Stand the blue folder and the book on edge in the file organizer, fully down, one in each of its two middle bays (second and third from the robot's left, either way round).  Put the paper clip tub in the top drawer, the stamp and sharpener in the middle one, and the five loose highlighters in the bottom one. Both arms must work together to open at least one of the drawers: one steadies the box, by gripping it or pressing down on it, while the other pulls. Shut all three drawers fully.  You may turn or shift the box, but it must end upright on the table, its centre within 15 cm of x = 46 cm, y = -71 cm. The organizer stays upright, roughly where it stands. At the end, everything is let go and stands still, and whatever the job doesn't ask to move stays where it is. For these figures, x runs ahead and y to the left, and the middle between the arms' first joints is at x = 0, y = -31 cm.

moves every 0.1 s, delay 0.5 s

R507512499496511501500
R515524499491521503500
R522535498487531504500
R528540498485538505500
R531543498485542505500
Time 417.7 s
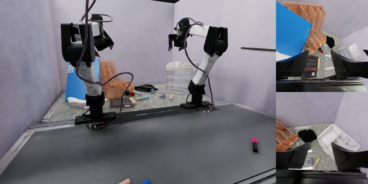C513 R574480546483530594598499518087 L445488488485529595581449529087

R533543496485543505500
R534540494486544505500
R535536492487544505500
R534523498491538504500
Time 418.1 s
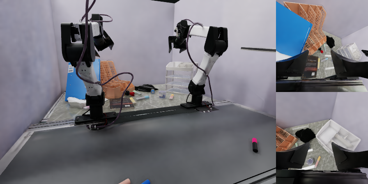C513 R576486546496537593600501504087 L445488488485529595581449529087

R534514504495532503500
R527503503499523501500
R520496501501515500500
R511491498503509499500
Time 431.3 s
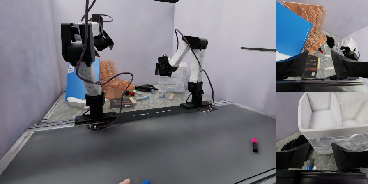C513 R558532560526510596596509474085 L445488488485529595581449529087

R496503484495499500490
R494503474493499501490
R493503460489499501490
R490503449487499502490
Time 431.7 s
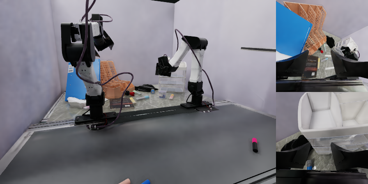C513 R558532560525510596596509474079 L445488488485529595581449529087

R489503444486498503490
R491503443485499503490
R491504444485499503490
R492504444485499503490
R494506450487499503490
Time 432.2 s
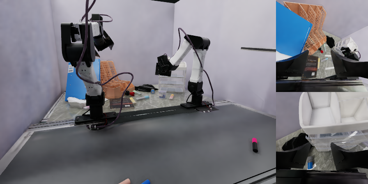C513 R557532555525515596596509474079 L445488488485529595581449529087

R497506456488500503490
R501506469491500502490
R502503480494500502490
R504502487497501501490
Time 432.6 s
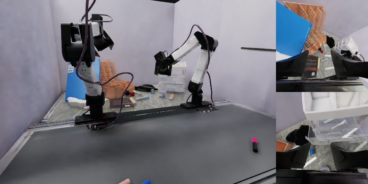C513 R553531540523527594596508474079 L445488488485529595581449529087

R505499491
R505499492
R505500493
R505500494
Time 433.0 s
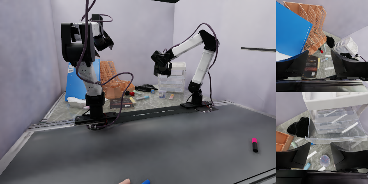C513 R551532530521536591596508475078 L445488488485529595581449529087

R505499496
R505500498
R504499500
R503499501
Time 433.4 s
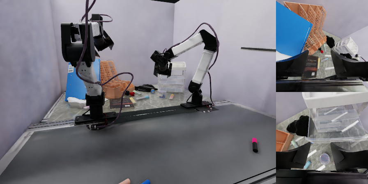C513 R550532529521538590596508475078 L445488488485529595581449529087

R503499501
R503499501
R503499501
R503499501
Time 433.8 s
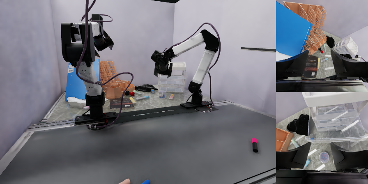C513 R551532527520539590597508475078 L445488488485529595581449529087

R502499501
R502500501
R502500501
R502500501
R502499501
R502500501
R502500501
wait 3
R500500499500500500514
R498500496500499500510
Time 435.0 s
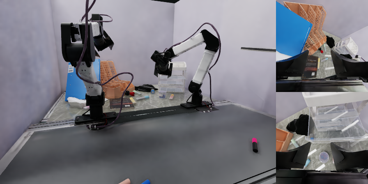C513 R551532527520539590597508475078 L445488488485529595581449529087

R497499493499499500509
R495501490497496498500
R493501478494495496500
R490500466491494495500
R488513457484494496500
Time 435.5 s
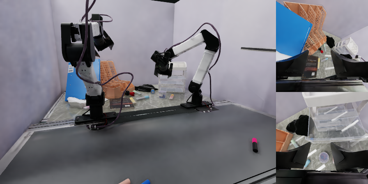C513 R552532527522538590596509473082 L445488488485529595581449529087

R489526454477496496500
R493544453471498494496
R493555450466497494500
R494556459470497495500
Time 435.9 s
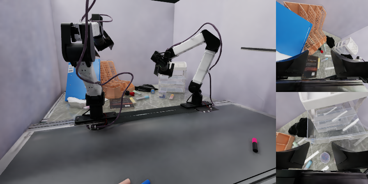C513 R552531525523537590595514470086 L445488488485529595581449529087

R495554470475496497500
R497542478481496497500
R498534482484495495500
R495521484487494496500
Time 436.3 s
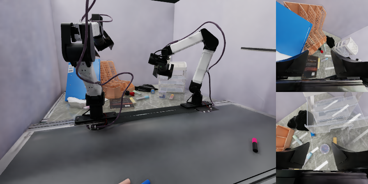C513 R549535515522546586595511469085 L445488488485529595581449529087

R494517486488494496500
R496516486488494495500
R497516486488494495500
R498514487489494495500
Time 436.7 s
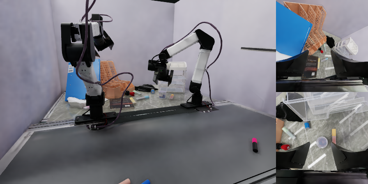C513 R549546510523557579594508467083 L445488488485529595581449529087

R499510489491495496500
R499507492493496497500
R499504494496497498500
R500502497498498498500
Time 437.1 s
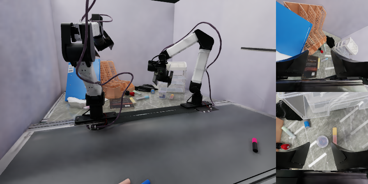C513 R548547510523559578594508466083 L445488488485529595581449529087

hold
hold
hold
hold
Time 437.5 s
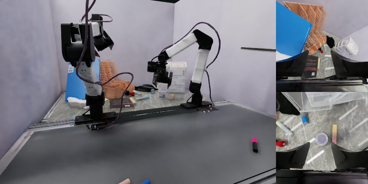C513 R547550507522564574595503469083 L445488488485529595581449529087

hold
hold
hold
hold
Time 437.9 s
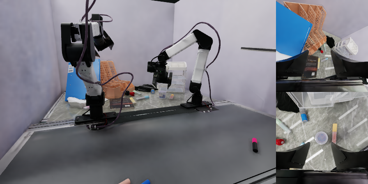C513 R547551506521565573596502471083 L445488488485529595581449529087

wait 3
R502511505
R504522508
R504530510
R501531511
R496527512502500503500
R494526512502499504500
R494523511502500503500
R494520510502499503500
R493512508502499503500
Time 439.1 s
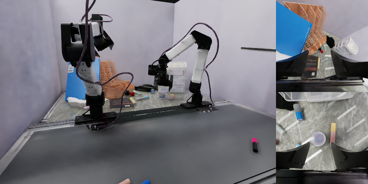C513 R550557507524565572595498470083 L445488488485529595581449529087

R495506506502499503500
R496502505502500503500
R497501504
R499501503
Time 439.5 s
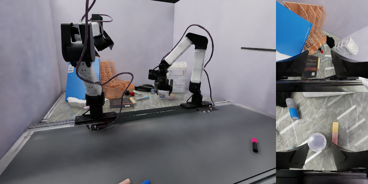C513 R550565509524565572595498470083 L445488488485529595581449529087

R500501503
R501501503
R501501502
hold
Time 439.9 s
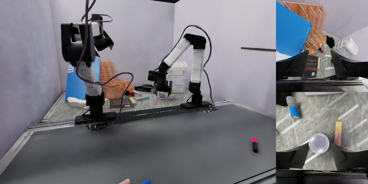C513 R549567510522565573596501471083 L445488488485529595581449529087

hold
hold
R500500500500500499461
R500500500500500499461
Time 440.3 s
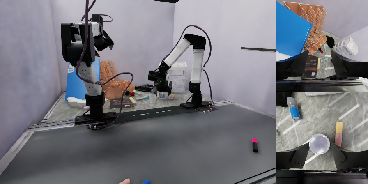C513 R549567510522565573595502470083 L445488488485529595581449529087

R500500500500500499472
R500499500500500500488
R500499500500500500488
R500499500500500500488
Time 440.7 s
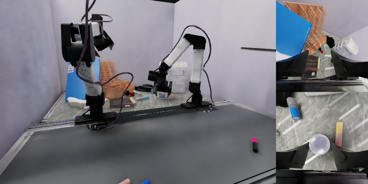C513 R549567511521564573596502470078 L445488488485529595581449529087

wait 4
R500488499
R501477497
R502458490
R500440485
R502425486501498504490
R511421488501497502490
R523420494500495499490
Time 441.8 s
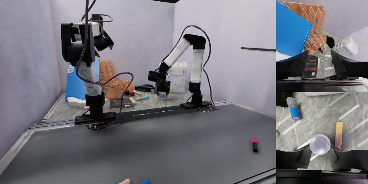C513 R549567510522564573596501470057 L445488488485529595581449529087

R529420498499492497490
R530420501499489496490
R530421502499488496490
R527431507498486496490
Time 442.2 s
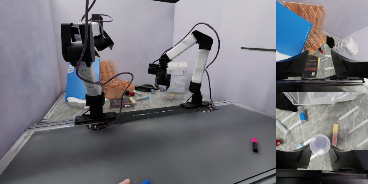C513 R548552508519564574596503473058 L445488488485529595581449529087

R525441512497486496490
R524459525496486496490
R520469535496486498490
R515484550498485500490
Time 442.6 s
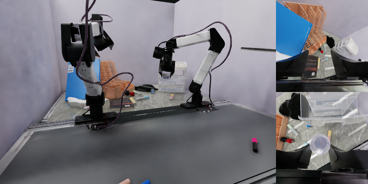C513 R555527509514562577597505478058 L445488488485529595581449529087

R507490563501484503490
R498497566503483505490
R492502566504483505490
R485509547506484506490
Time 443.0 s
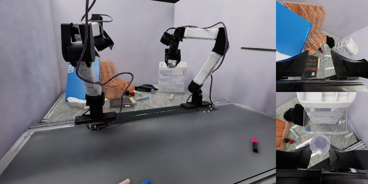C513 R566510515515563576598499482058 L445488488485529595581449529087

R482513530507487507490
R480523516507489507490
R482527512508492508490
R483525512509494508490
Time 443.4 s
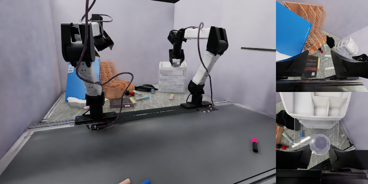C513 R576511530516567572598495484058 L445488488485529595581449529087

R484518513511495509490
R484505515512495509490
R484498515512495509490
R485496511509495508490
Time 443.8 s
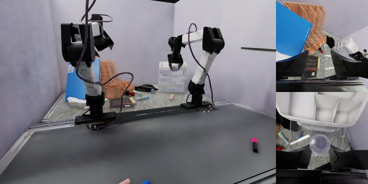C513 R576521537511570571599493491058 L445488488485529595581449529087

R486495508507495507490
R487495505505495507490
R488495504504495506490
R489495503504495506490
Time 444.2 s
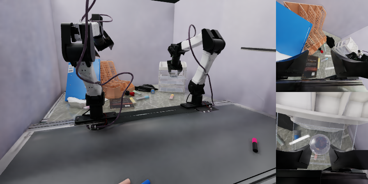C513 R575531538510569572600494492058 L445488488485529595581449529087

R488495503504495506490
R489495502503496505490
R492495502502497504490
R495495503502498503490
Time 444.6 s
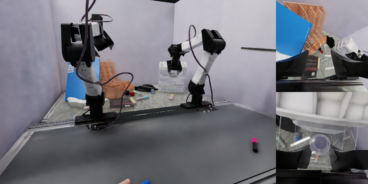C513 R575532539509566575600496492058 L445488488485529595581449529087

R498495503
R499495502
R501496502
R501497501
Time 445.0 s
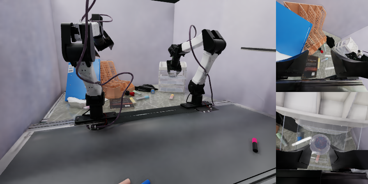C513 R573532539505565576600499495058 L445488488485529595581449529087

R502498501
R502499501
R502499501
hold
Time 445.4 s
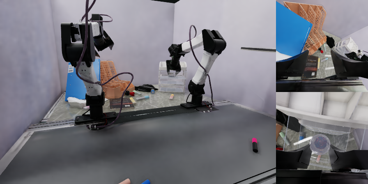C513 R571531540501565576600501497058 L445488488485529595581449529087

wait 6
R501499500500501499518
R500499500500501499518
R500499500500501500516
hold
R499483500
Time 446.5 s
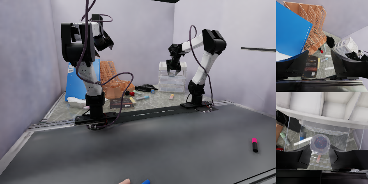C513 R571531540501564577600502497058 L445488488485529595581449529087

R498465499
R497450491498500501494
R496448481494500500494
R494477453484501499472
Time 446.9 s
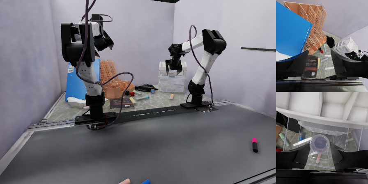C513 R572531540503564577600501496074 L445488488485529595581449529087

R488505429476502499476
R487530416472503499463
R491537414473506498479
R500544439486509498485
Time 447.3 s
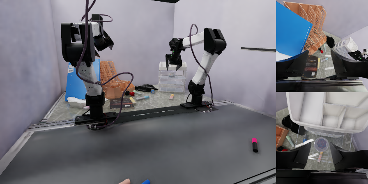C513 R571517542501560580600503496072 L445488488485529595581449529087

R507553462497511498500
R514554489504512496500
R513541510509511497500
R508518532514509499500
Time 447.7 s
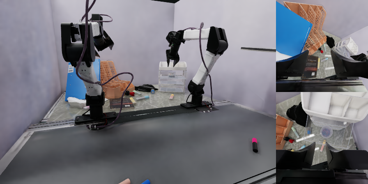C513 R565513526498570571600503499034 L445488488485529595581449529087

R507508543516508500500
R511501551517507498500
R512501555518506496500
R511503557518504494500
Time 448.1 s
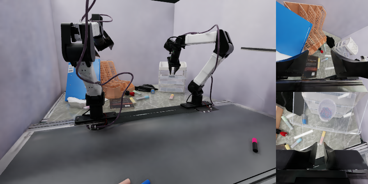C513 R566527514504574567600500494026 L445488488485529595581449529087

R511502559519504494500
R510500556518504494500
R509497553518503495500
R507496542514502496500
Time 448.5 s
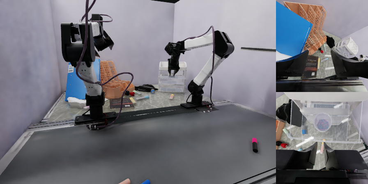C513 R568529525509563577599504486026 L445488488485529595581449529087

R505494532511501497500
R504494525508501497500
R503496521506501497500
R503500515503500498500
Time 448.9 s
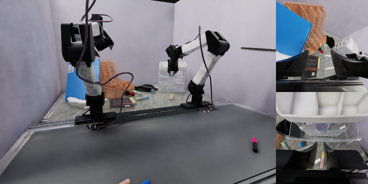C513 R572529541515549586598502481026 L445488488485529595581449529087

R502501510
R501501506
R499502504
R498503503
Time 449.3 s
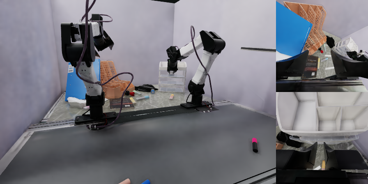C513 R573527550518539590598502480026 L445488488485529595581449529087

R498503503
R498503502
R498502501
R498501501
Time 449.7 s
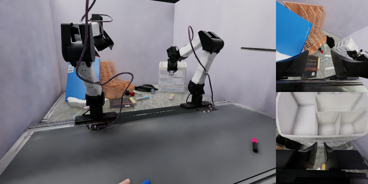C513 R574526552519537591598502479026 L445488488485529595581449529087

hold
hold
hold
hold
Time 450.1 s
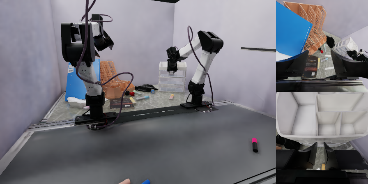C513 R574527553519537591598501479026 L445488488485529595581449529087

hold
R497501486502501500500
R493503471505502499500
R486511464509503499512
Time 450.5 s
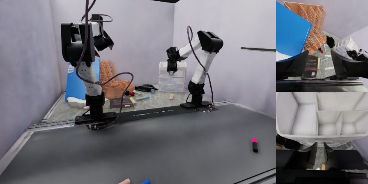C513 R574527553519537591598501479026 L445488488485529595581449529087

R482519460511505499512
R474532477516509501540
R466542492520511503535
R470544507520512504540
R479535515520512505520
R497510524519511508512
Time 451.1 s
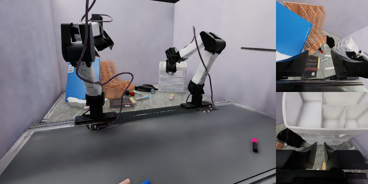C513 R569528547516533593599501483033 L445488488485529595581449529087

R506494530517509509500
R510488521511506507500
R508487512508504504500
R500490502504501502500
